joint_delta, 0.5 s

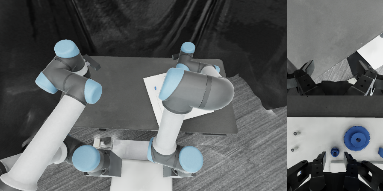R joints -196 -68 109 -131 -90 -32, 571 -269 54, 0 1 -100, 28 -96 0, 37. L joints -204 -117 115 -89 -89 17, 332 252 310, 1 1 -100, -65 -76 -1, 85. Camera -92 -42 1046, 46 2 -89, 1 -100 -2

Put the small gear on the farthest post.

R500518510472500500499
